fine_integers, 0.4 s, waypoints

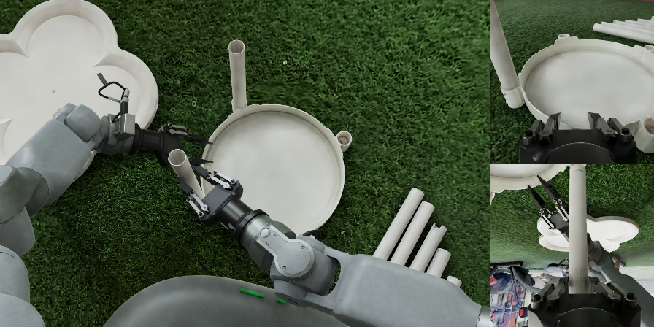R 353 210 260, 40 82 -40, -90 43 -3, 28. L 464 218 40, 28 -78 -56, -94 -34 0, 41. Camera 120 20 1244, 27 9 -96, 31 -95 0
35288,20990,26007,-11128,17215,6920,2787,46423,21806,4042,19491,-13693,10338,4124

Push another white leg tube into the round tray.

35678,21378,24482,-11237,17102,6904,0,46444,21804,4054,19491,-13693,10344,4198
